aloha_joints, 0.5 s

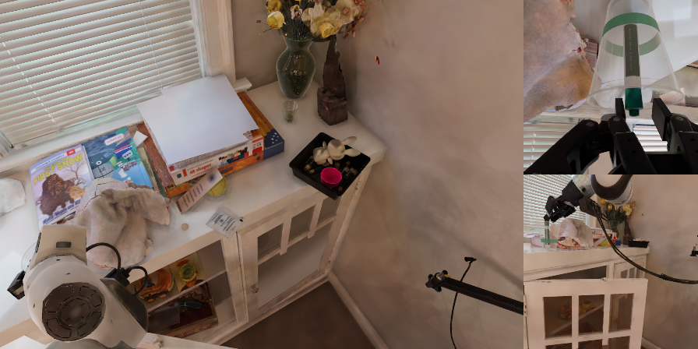R joints 11 24 -3 -102 -4 179 4, 821 118 512, 78 11 -62, -14 99 0, 32. Camera 307 4 1153, 45 -43 -78, -69 -72 1
[0.188, 0.420, -0.058, -1.786, -0.069, 3.132, 0.076, 0.36]

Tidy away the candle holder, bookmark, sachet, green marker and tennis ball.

[0.174, 0.494, -0.042, -1.699, -0.062, 3.123, 0.069, 0.37]
